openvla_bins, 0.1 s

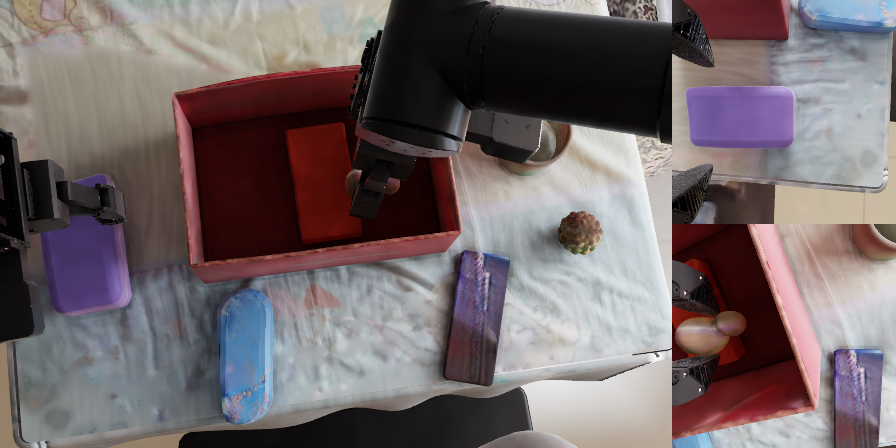R 30 -38 967, -15 37 92, -19 90 -39, 39. L -284 5 915, 0 19 98, -99 17 -3, 92. Camera 1014, 0 -19 -98

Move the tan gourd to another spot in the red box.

135 132 137 128 125 110 79 128 128 128 128 128 128 255
